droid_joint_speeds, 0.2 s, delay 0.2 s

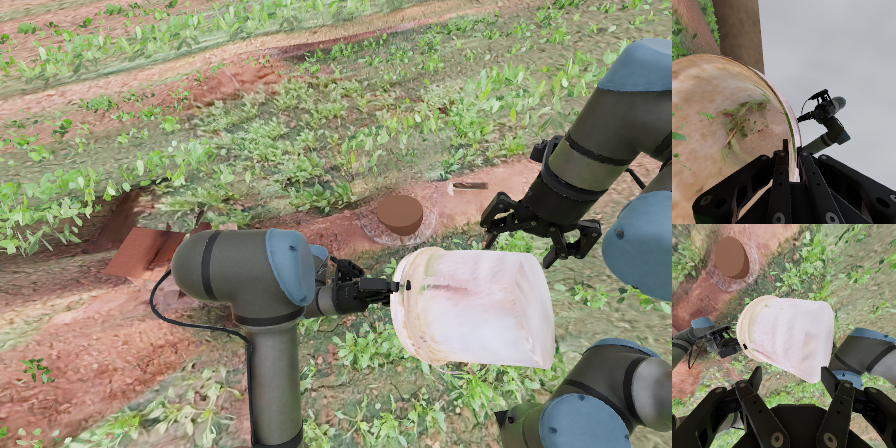R joints -58 -57 -103 -108 102 62, 250 -266 402, -8 17 -98, -51 -85 -11, 87. L joints -101 -135 -107 157 28 -182, 301 -105 233, -19 -86 48, 5 48 88, 12. Camera -6 8 909, 60 2 -80, -12 -99 -12

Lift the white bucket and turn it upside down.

[-0.10, 0.12, -0.33, 0.28, 0.07, -0.21, 0.00, -0.01, 0.00, 0.01, -0.01, 0.00, 0.01, 1.00]
